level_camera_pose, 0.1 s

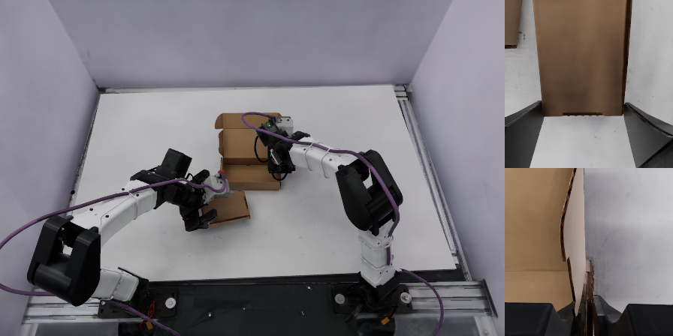R 70 928 564, 2 86 50, 100 -1 -1, 6. L -148 901 408, 58 81 13, 23 -1 -97, 83. Camera 969, -1 85 52, 100 1 0
R518732391502586550600499499006 L463725352558581513523499403083

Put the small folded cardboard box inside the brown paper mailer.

R518733390501587548600500498000 L464714352553585509517500401076
